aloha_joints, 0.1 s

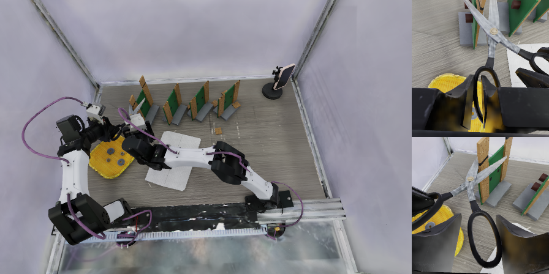R joints 70 129 105 6 54 18, 323 215 195, 95 26 -19, 25 -97 -8, 52. L joints 19 70 54 -23 42 23, 340 314 197, 76 -45 -47, -46 -88 9, 10. Camera -154 -35 977, 46 -3 -89, -11 -99 -2
[0.332, 1.221, 0.939, -0.399, 0.732, 0.400, 0.11, 1.224, 2.246, 1.841, 0.099, 0.941, 0.321, 0.60]

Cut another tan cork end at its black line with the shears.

[0.327, 1.214, 0.941, -0.353, 0.698, 0.392, 0.00, 1.212, 2.242, 1.814, 0.124, 0.921, 0.307, 0.59]
